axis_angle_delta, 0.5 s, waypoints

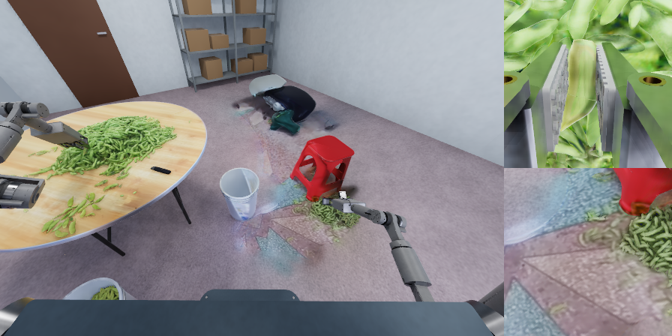R 596 -425 625, 72 2 -69, 1 -100 -2, 81. L 725 813 857, 53 22 -82, 36 -93 -1, 14. Base. Camera 60 1 1371, 72 0 -70, 0 -100 1

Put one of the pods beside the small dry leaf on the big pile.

right position: 0.0 0.0 0.0; rotation: -0.95 -0.16 0.27 0.1
left position: 0.4 0.1 0.0; rotation: -0.79 -0.32 0.53 0.2; gripper: 1.6
base: 0.0 0.0 0.0
